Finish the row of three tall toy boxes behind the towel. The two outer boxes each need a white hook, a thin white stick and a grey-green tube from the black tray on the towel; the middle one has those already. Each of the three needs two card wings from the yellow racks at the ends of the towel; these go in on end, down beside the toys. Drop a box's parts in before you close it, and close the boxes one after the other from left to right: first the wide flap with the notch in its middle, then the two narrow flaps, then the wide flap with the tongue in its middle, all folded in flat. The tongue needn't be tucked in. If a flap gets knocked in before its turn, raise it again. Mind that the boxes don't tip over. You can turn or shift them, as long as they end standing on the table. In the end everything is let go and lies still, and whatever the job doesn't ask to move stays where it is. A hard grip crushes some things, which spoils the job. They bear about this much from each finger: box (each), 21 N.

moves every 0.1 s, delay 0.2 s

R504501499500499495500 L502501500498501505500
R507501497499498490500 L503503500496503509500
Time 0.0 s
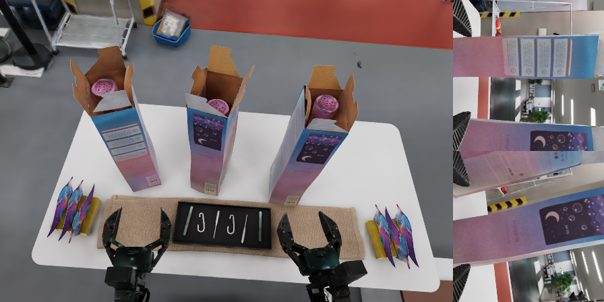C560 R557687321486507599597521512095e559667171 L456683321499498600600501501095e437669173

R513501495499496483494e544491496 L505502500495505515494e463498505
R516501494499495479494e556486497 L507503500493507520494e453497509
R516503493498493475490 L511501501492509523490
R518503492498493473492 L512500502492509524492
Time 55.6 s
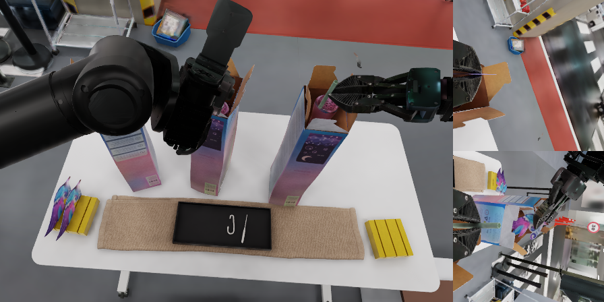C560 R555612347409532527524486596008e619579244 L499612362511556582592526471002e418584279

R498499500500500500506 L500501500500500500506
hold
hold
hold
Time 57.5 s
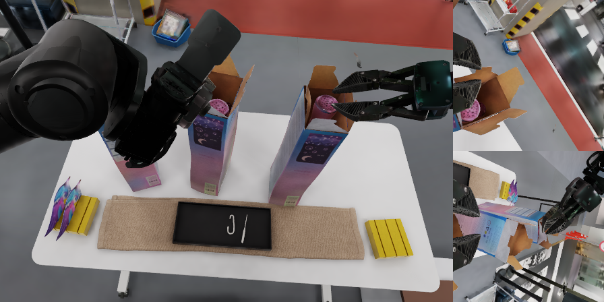C560 R553606339412543520509475596025e619576241 L490607351515556581578544455015e409578273

R494511475510486484506 L466519470505519520500
R493513476510486484500 L466523472505519520500
R491519478510486485505 L466526473505519520500e461519467
R490525480510486485500 L466529473505519520500e456514452
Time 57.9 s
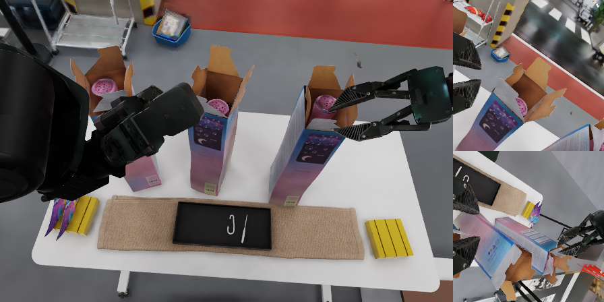C560 R550610328422562509480461590033e619573239 L474615339522555580543569441015e393583263

R488533483510486485500 L464532473506519522500
R485538484510485485500 L461538471506520525500e454521425
R483545486509486485500 L458545469506522527500e457534413
R483550488509486485500 L455552466505524530500e462551400
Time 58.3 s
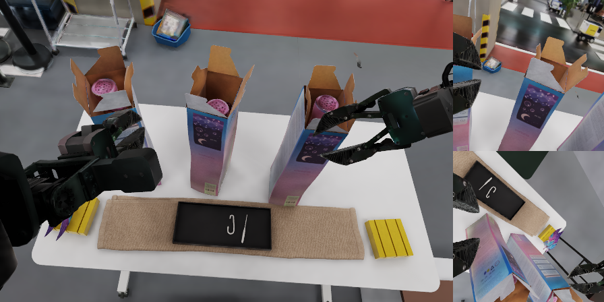C560 R545622321437577506453455576035e617570240 L462623333526554580513580442015e379591247

R482554489508486485500 L451562462504525533500e471562390
R481556490507487486500 L444572457504526538500e482561383
R481557492507488487500 L435584455503526543500e493552385
R481556493507488487500 L430591456502524545500e503539396
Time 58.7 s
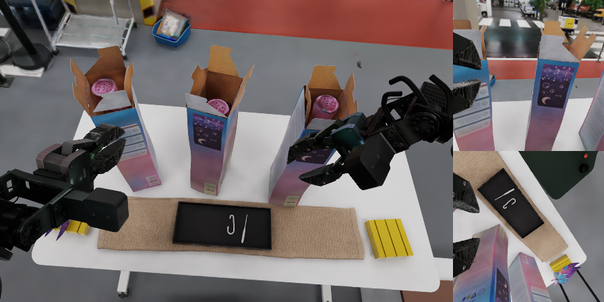C560 R538643319454588508431459559035e612567245 L453629330532550580485586452015e370601224

R481556492507488487500 L425594462500521544500e509524418
R480556492507488487500e474500529 L429589468499519539500e510509442
R481557492506488487500 L435578475497517533500e507498466
R479557491506488487500 L446561484497513526500
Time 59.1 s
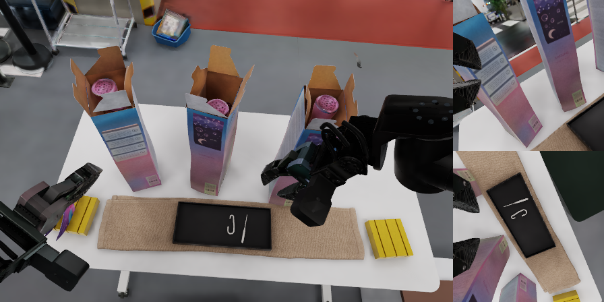C560 R532662318468594512417466545035e604565254 L437651320530557576438573470015e368610200

R480557492507488487500 L455547491498513523500
R480557491507488487500 L456549490497514522500
R482556491506489487500 L456548491496515522500
R482554491506489488500 L457550491494515522500
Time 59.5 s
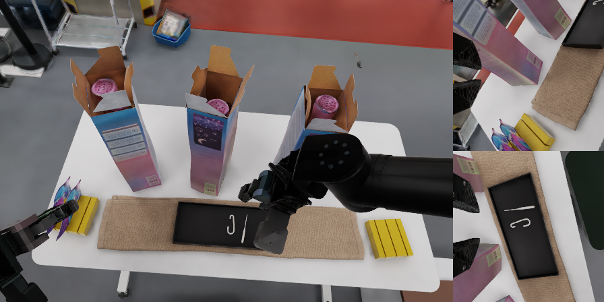C560 R523687318485597521405480525035e588567269 L415677313521569569408538490015e369609194

R484548492505490489500 L460547492494514521500e495492520
R486544491505491490500e468533522 L463545492494513519500e496493521
R490537495504493492500e479534517 L471535493494510515500
R490533493502494494500 L478526495496507511500
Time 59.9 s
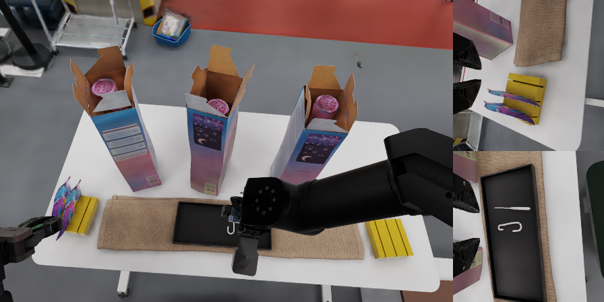C560 R518703317496596528401493512035e572574279 L402694310514578561401512508015e368607198

R494518497502497496500 L488511500499503505500
R499508497e499509503 L494505500
R503502500e505505501 L496500502
L497500502
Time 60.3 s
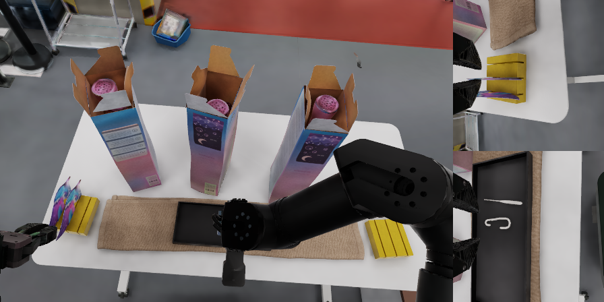C560 R514713315501595531400500505035e565583283 L395702308509582557401500516015e368606202

L497500502
L497500502
L497500501
L498500501
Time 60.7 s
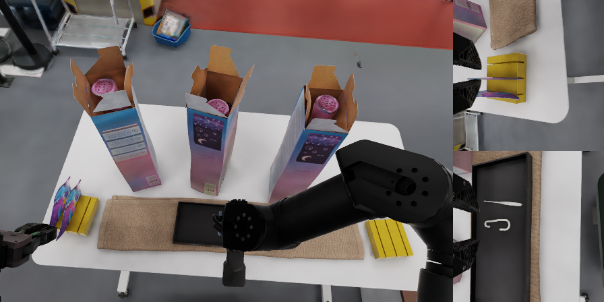C560 R514713315502595531400500505035e566584283 L395702309509582557401500516015e368606202

hold
hold
hold
hold
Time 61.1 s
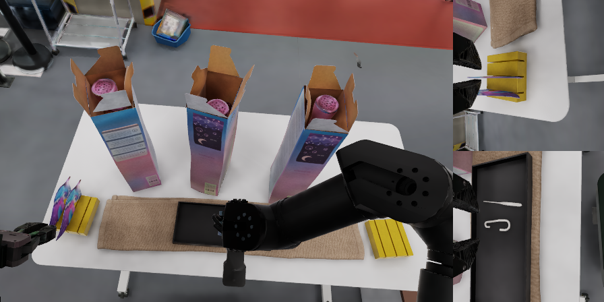C560 R515713315502595531400500505035e566585284 L395702309509582557401500516015e368607204

R500510500 L499506506
R500520500 L498512513
R502532499499501500500e504534506 L498522512
R503539499e506542505 L498530509
R502535497 L500535502
R500525496 L500535498
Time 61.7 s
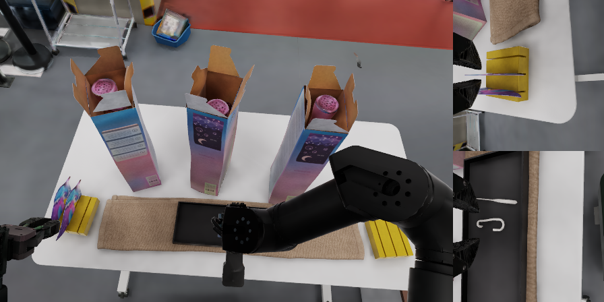C560 R515724316502595531400500506035e566593285 L394710314509581558401500515015e368608210

R499513499 L500530497
R501507499e510516499 L500526497
R500502500500500500474e514514498 L500514498499501500484
R500502498499502501474 L500506497499501500484
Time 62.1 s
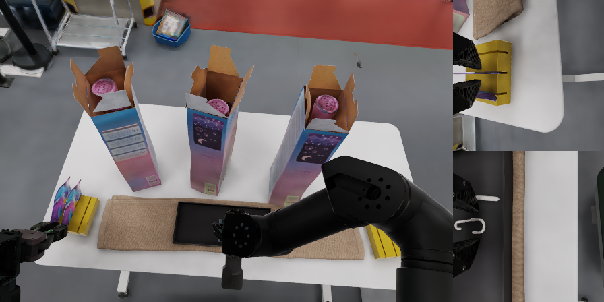C560 R515730316502595531400500506035e566600286 L394720315509581558401500515015e368610215

R499502498500500500479 L500500499500500500490
R499501496500500500490
R499501496499500500490
R500501497499499500490
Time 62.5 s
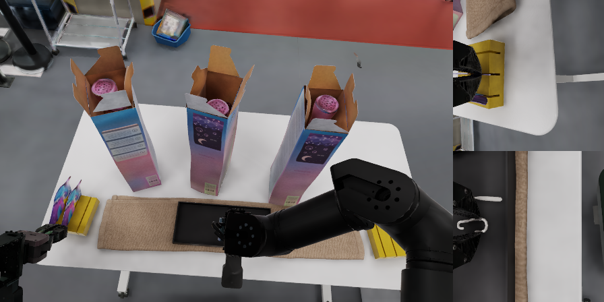C560 R515730316502595531400500507020e570603285 L394722314509582557401500516001e368611217

R500501497
R500501498
R500501498
R500501498
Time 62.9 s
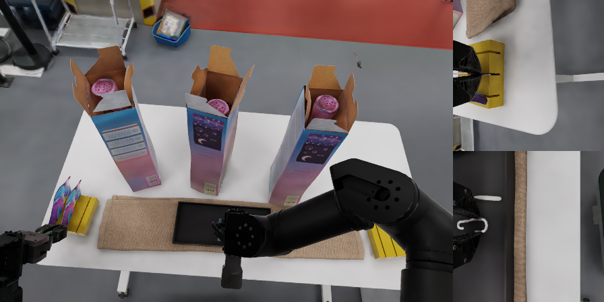C560 R515730316502595531400500506020e570603285 L394722314509582557401500516001e368610217

R500501498
R500501498
R500501498
R500501498
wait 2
R501496499 L500492500
R501492499 L500485500
R500485502 L500476503
R500479506e514493497 L500471504
R498472507e517490496 L500458504
R498469506501502502490 L500446505
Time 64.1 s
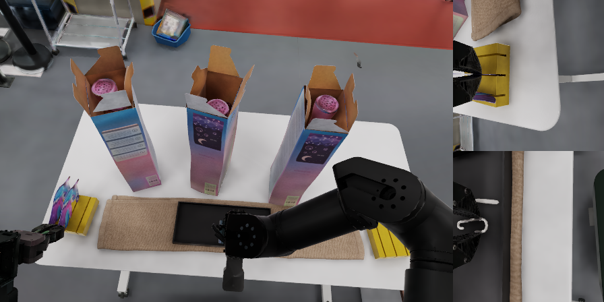C560 R516726314503595530400501505020e572600285 L394716313509582556401500516001e368609212

R498460508500503504490 L502436509506496495499
R500453511499504505490 L504433511510492491499
R501448516499506507490 L504444508513489487499
R501448516498508508490 L507454509515487483499e506491467
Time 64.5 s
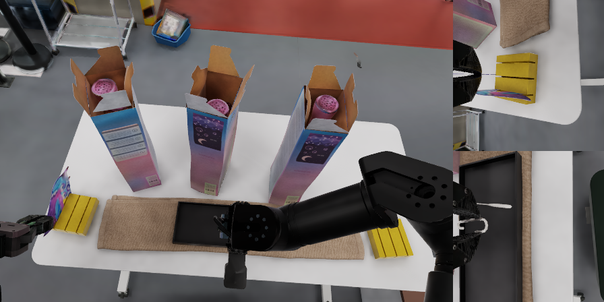C560 R516715314501596527400499508020e578595282 L395697314511580559401505512001e368606203

R502449517498509509490 L507464506515485481499e507492471
R502449518497509510490 L507470504514485482499
R503449518497509510490 L508471503513485481499
R504448521498510510490 L509470504514486480499
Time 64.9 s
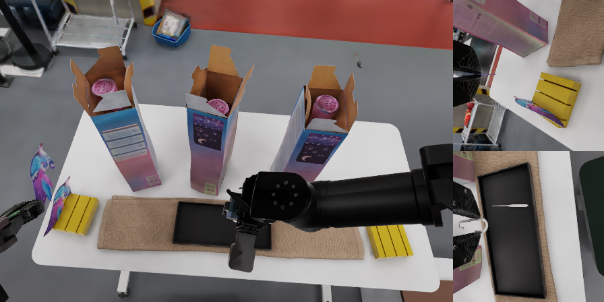C560 R517695316491598520403487520020e590586276 L397676317515560579405532493001e370605189

R504448519497510510490 L509468506514486480499
R504448519497509510490 L510468505513485480499
R504448519497509510490 L511465506512485479499
R505449519497510510490 L512466506512486478499e501506499
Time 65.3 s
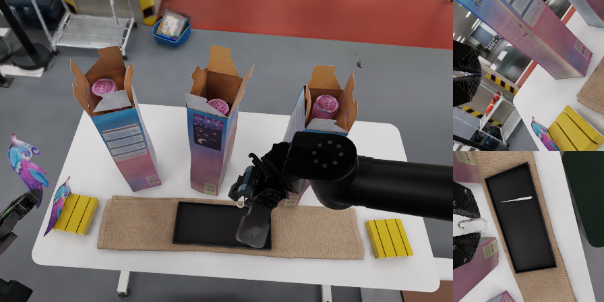C560 R518677321480597515409476533020e599581269 L400663320510540591421560483001e373607183

R506449519497510510490 L512463507511487477499e498505505
R506449518497510510490 L514465506509488476499
R506449518497510510490 L514461508508489476499
R506449517497509509490 L515459509506490475499
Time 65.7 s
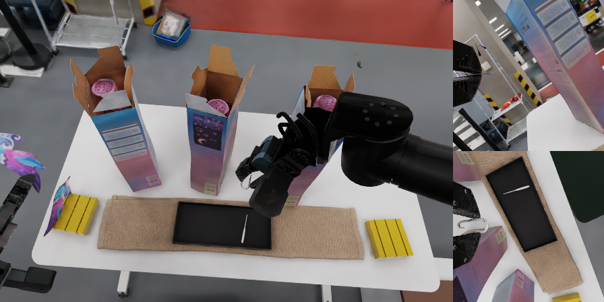C560 R520661324470595511417468545020e604579264 L403651322502526597446582479001e373610182

R506449516497509509490 L515456510505491474499
R506449516496510510490 L516454510505492474499
R507450516496510510490 L516452510505492475499
R508450516496510510490 L516450511505491475499
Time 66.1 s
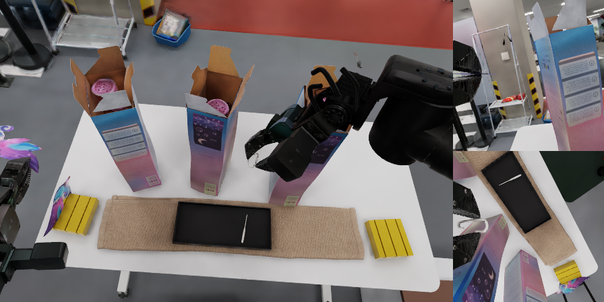C560 R521640329457590508430461559020e607577260 L407635325494522597489597477001e371615192

R510451516496511511490 L517449511505491475499
R512452516495512512490 L518444512506492475499
R515455515494512512490 L514439510505490472499e495430554
R510472511498508507490 L512452509504492479499e496426540
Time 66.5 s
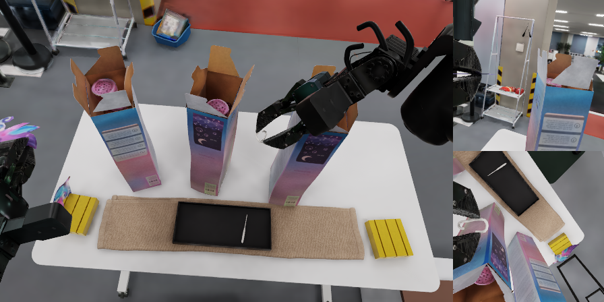C560 R524623333444583508446457572020e608576258 L412623328490524597523595479001e368615208

R511473510498508507490e504495493 L507440508503487473499e501402532
R513469509495510511490 L509427506502483465499e507394527
R521466513494513512490 L511415505503479457499e512395523
R523473511493513512490 L513405506503475451499e517400522
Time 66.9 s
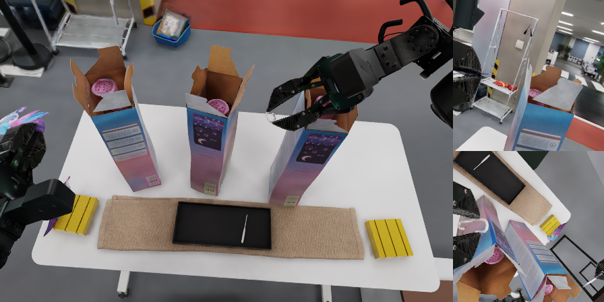C560 R527611337434575510461455580020e610576255 L417620333493526596537591479001e368605218

R523475510493512513490 L514398508504473447499e521410522
R525480510493512513490 L517396511505471445499e524421524
R526484509493513513490 L519399514506471445499e525434526
R526487508494513513490 L521410518506473449499e525447528
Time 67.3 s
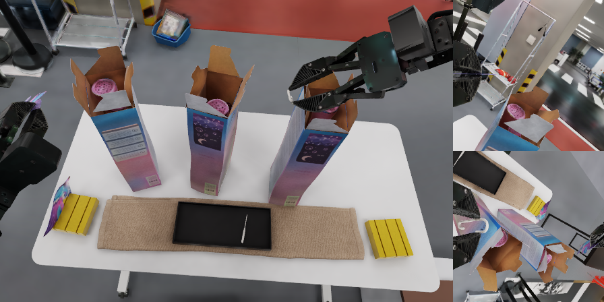C560 R535603339425565513480459589020e614577252 L421607335490529595564575484001e370588223

R526488507494512513490 L521426521506477455499e523460528
R525490506493511512490 L521449525507483466499
R525491506494511511490 L521469525507487473499
R522492506495510510490 L522487524508489477499
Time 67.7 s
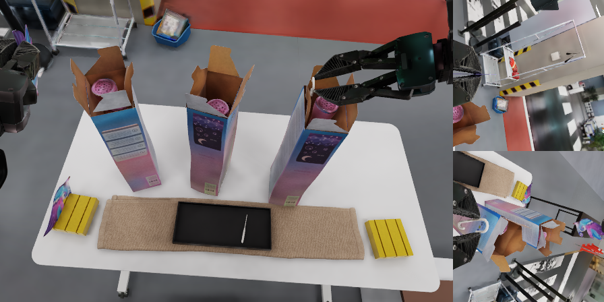C560 R545599342416550522505468595020e619582246 L431577342479532592597519515001e379570233

R520493505495509509490 L521497524509490478499
R516494504496507507490 L518509518506493484499
R514494503497506505490 L514512513504495489499
R508495502499503503490 L507508506502498495499
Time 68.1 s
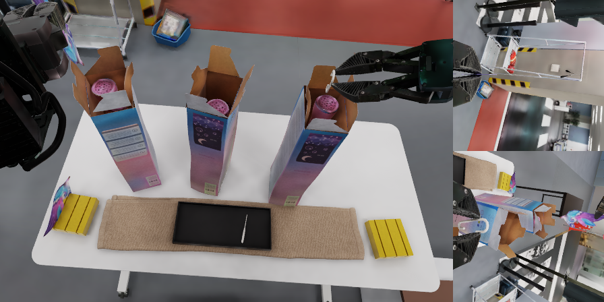C560 R551597344414542528519476595020e622585242 L438573350476529593595489528001e384566240

R504495501 L503504502
R502496501
R502496501
R502496500
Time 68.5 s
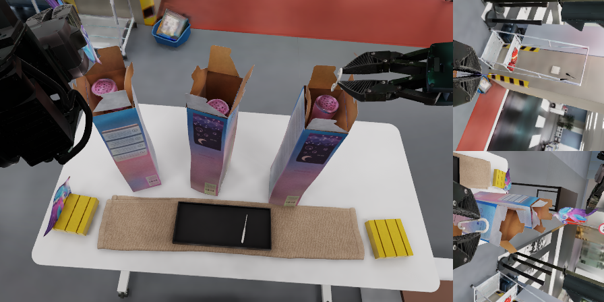C560 R554596344413539530523479595020e623586241 L441576353475529593594482530001e386567244

R502496500
R502498500
R502498500
hold
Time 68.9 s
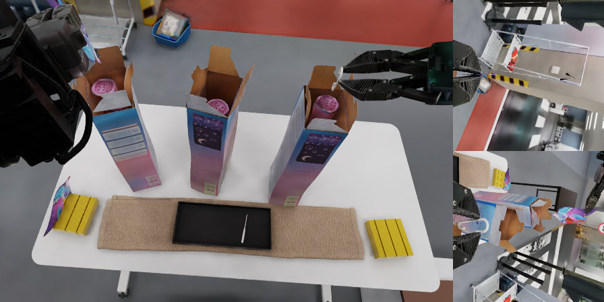C560 R554596344413539530523478595020e623586241 L441576353475529593594482530001e386567244

hold
hold
hold
R500506501 L499510504497500497499
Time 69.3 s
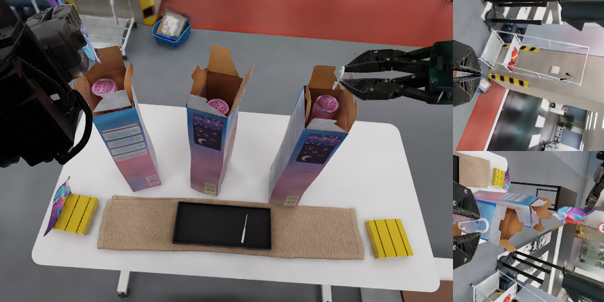C560 R554595344413539531524478595020e623586241 L441575353475529593594482530001e386567244

R500511502499500502490 L498520508495501495499
R500516503498500503490 L495536514491502492499
R500519504497500503490 L493549518488502490499
R500521504497500503490 L493551518488502492499
R500522504497500503490 L496548515490501494499
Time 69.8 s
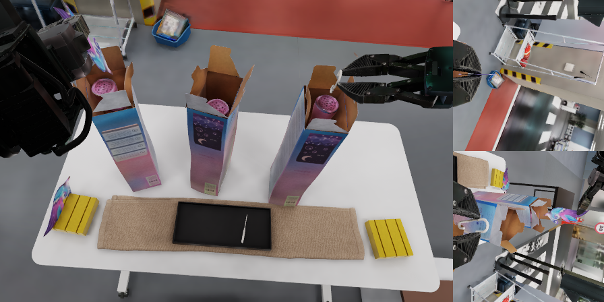C560 R554600345412536530524480595020e623587241 L441588357483541589593476529001e385570246

R500522504497499503490 L499543512493501496499
R500520504497499502490 L502541511494501497499
R499519503497500502490 L502534509494500498499
R499517503498500502490 L501529507495500499499
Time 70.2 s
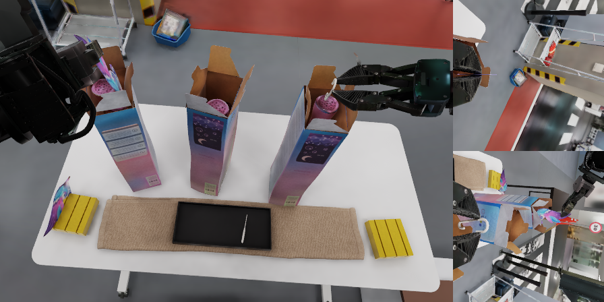C560 R554607346410534528524484596020e623590243 L442605363488552585592474529001e385574249

R499512502499500501519 L500516504498500499515e500510507
R499507501499500500519 L498508502499499500515e498509504
R499502500500500500516 L498502501500499499513
R499502500500500500507 L499500500500500500506
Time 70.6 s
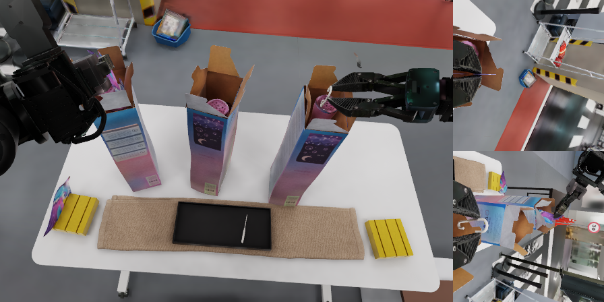C560 R554611347409532527524486596032e623591244 L442613364489555583592474530010e386576252

hold
hold
hold
hold
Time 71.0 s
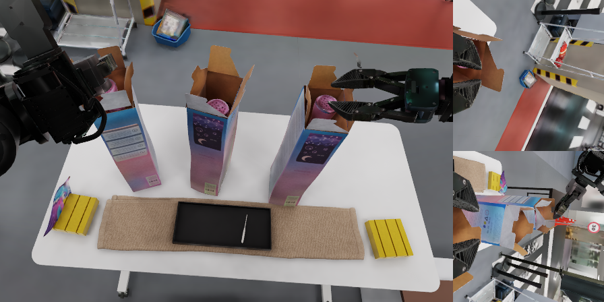C560 R554611347409532527524486596038e623591244 L442613364489555583592474530015e386577252

hold
hold
hold
hold
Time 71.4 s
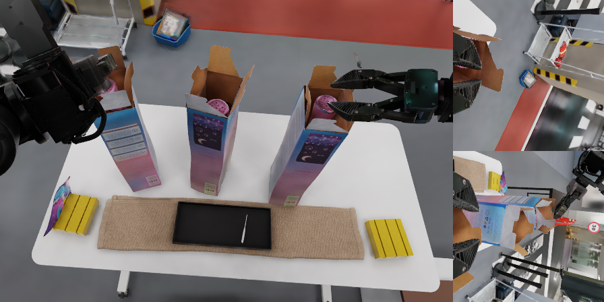C560 R554611347409532527524486596038e623591244 L442613364489555583592474530015e386577252

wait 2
R500493498 L499490497
R500486496 L500479494
R500482492501498498500 L489473490499506507500
R499483489503496496500 L477476486498511514500
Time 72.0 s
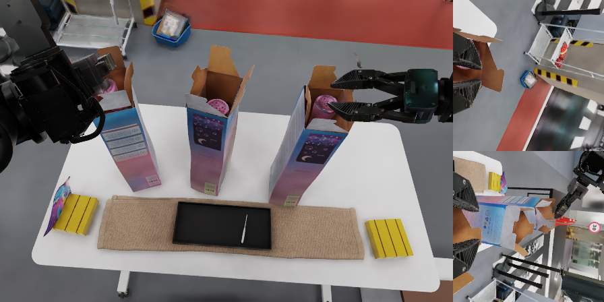C560 R554610347410533527524486596038e623591243 L442611363489556582592475530015e385577251

R498486484505494493496 L466484485498514518500
R498490480507492490500 L465493485497516520500
R498494479508490489493 L464503484496515521500
R497498479508489488495 L466506484497515521500e488511484
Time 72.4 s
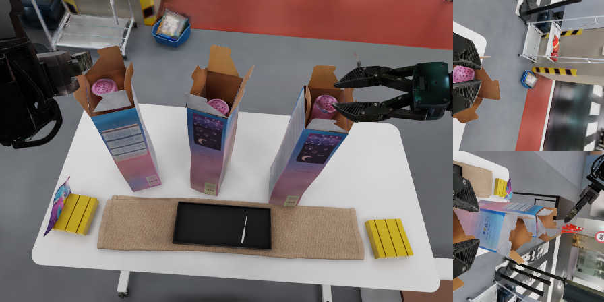C560 R553606341411539523516481597037e623589242 L433604357492556582599497513015e381575244

R497503480508490488493 L469511483497516521500e488515485
R496504480508489488495 L472515483497517520500
R496506479508489487493 L476520482497517520500
R496507480508490487495 L480522481497518521500
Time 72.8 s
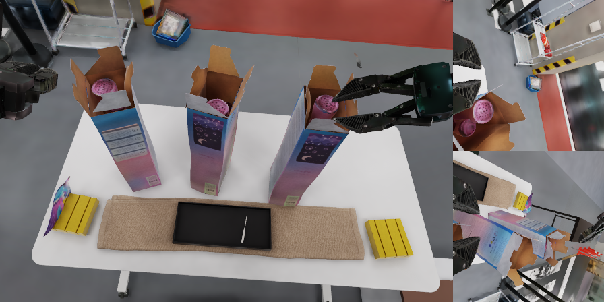C560 R552608332418555514495468595029e623587240 L418608351493557582594532486015e376580236

R494511481508489488494 L483525481497518521500
R494516483508489488500 L484527481498518521500
R493521485507489487495 L487530480498518521500
R492524485507489487500 L489533479497518521500
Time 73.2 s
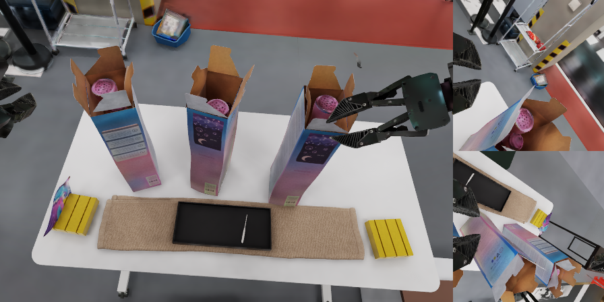C560 R550613325428568509474461588023e624586239 L408617345496557582573558464015e371589228

R491529487507489487500 L492536480496519521500
R490533488507489487500 L493536482497519520500e496546466
R493521492504494492500 L497532484496514515500e498534473
R492523493504494493500 L495539480495515518500e501532466
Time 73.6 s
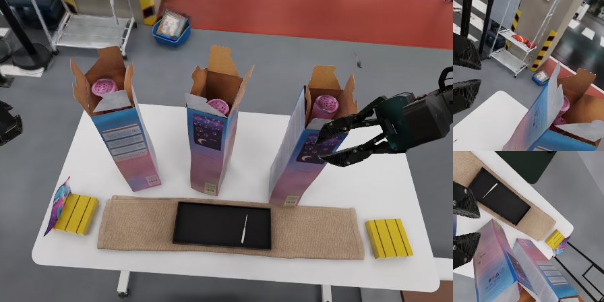C560 R547625321441580507454459579020e623586240 L402625340498556583546574451015e368602217

R492533495506492490500 L495540481496518520500
R488543492505490488500 L493545480495519520500
R487544493505490488500 L490544482495518520500
R487544494505491489500 L486543483495517520500
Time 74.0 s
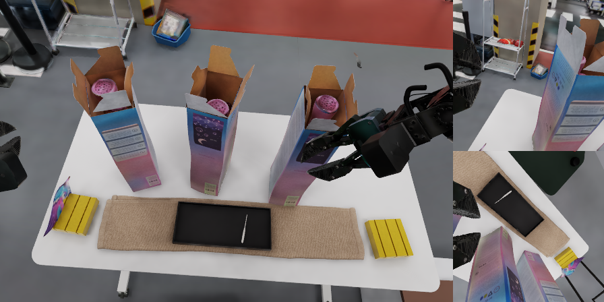C560 R544637319452587508441461570020e622586242 L399638334502558582510581442015e368613204

R488544494505491490500 L488541483495517520500
R488544495505491490500 L488540484495517519500
R488545495505491489500 L489539485495518519500e502489487
R488545494505492489500 L488539485495518520500e500486492
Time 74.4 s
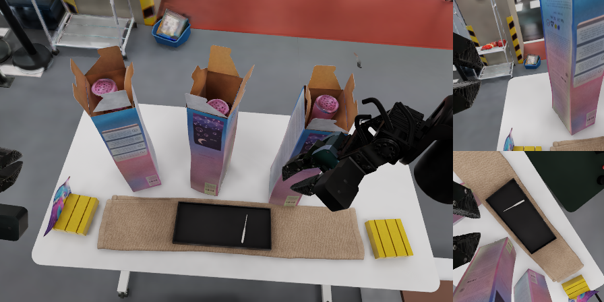C560 R539655318464593511427465559020e619585248 L395652328505562578471576442015e370615194

R488545494505492489500e484494520 L489540484495519520500
R488544494504491489500e481494523 L491540484495519519500
R489544494504491489500 L491538485495519518500
R489545495505492490500 L493537486495520518500
